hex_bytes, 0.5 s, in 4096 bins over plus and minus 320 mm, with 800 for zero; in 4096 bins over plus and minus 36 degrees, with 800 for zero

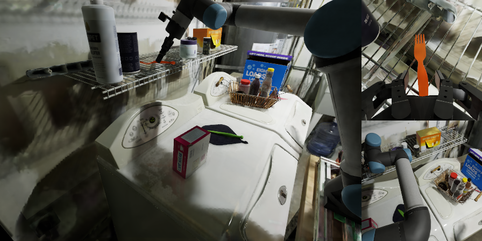R -84 167 814, -50 87 0, 0 0 100, 45. Camera 498, 3 51 86, 100 -5 0

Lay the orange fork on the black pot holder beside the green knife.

7FB80581B80F8017E0F23
